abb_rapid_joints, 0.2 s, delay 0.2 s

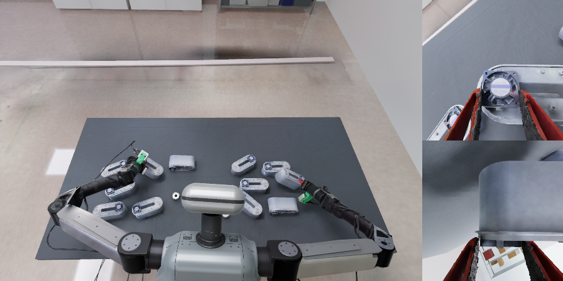R joints 8 96 -71 -70 -15 -82, 453 -494 112, 75 20 -63, 14 89 44, 38. L joints -20 111 -59 68 54 -45, 502 397 143, 75 1 -66, -35 -85 -40, 39. Camera -129 7 1303, 57 1 -82, 5 -100 2
T_ROB_R: MoveAbsJ [7.7,96.1,-71.1,-70.0,-15.3,-82.0], vmax, fine, tool0;
T_ROB_R: g_MoveTo 38.3;
T_ROB_L: MoveAbsJ [-19.7,111.1,-59.4,68.0,53.9,-44.9], vmax, fine, tool0;
T_ROB_L: g_MoveTo 38.6;

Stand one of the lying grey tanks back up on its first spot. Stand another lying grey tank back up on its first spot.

T_ROB_R: MoveAbsJ [6.0,96.3,-69.9,-82.0,-15.7,-88.1], vmax, fine, tool0;
T_ROB_R: g_MoveTo 0.0;
T_ROB_L: MoveAbsJ [-15.9,110.2,-62.0,74.2,48.9,-64.7], vmax, fine, tool0;
T_ROB_L: g_MoveTo 0.0;
